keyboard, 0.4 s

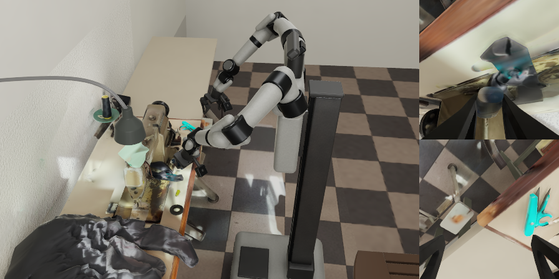R 12 1138 1919, -22 97 14, -79 -9 -60, 89. L -125 1173 1523, -39 85 35, -66 1 -75, 25. Camera 1237, 0 56 83, 100 0 0

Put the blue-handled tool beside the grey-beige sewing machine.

L> d11 w44 x25
